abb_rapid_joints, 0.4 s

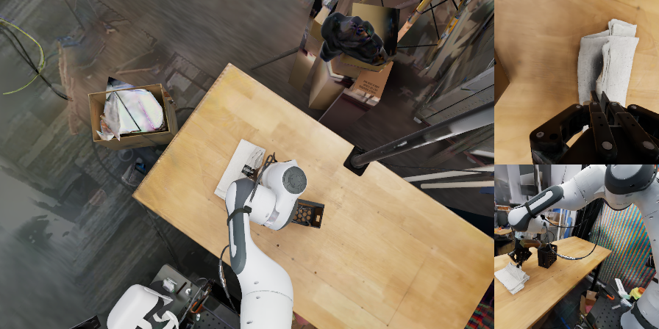R joints -9 37 30 -98 1 132 3, 629 249 65, -8 30 -95, -18 93 31, 9. Camera 526 204 1304, 10 7 -99, 60 -80 0
MoveAbsJ [-9.1,37.5,29.7,-98.1,0.8,131.5,3.3], vmax, fine, tool0;
g_MoveTo 9.1;

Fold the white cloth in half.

MoveAbsJ [-10.2,39.4,30.5,-99.2,1.6,135.5,1.2], vmax, fine, tool0;
g_MoveTo 0.4;
